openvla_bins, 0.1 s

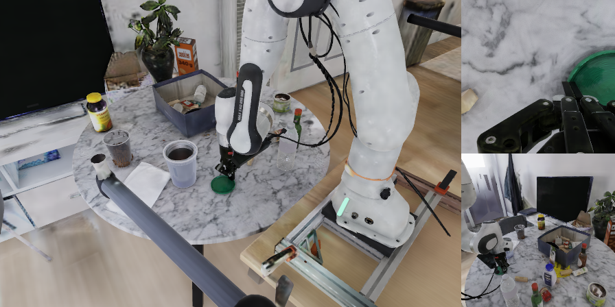R 3 82 1145, 3 75 66, -73 47 -50, 2. Camera 827, 0 -76 -65

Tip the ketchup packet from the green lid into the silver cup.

128 128 128 128 128 129 0
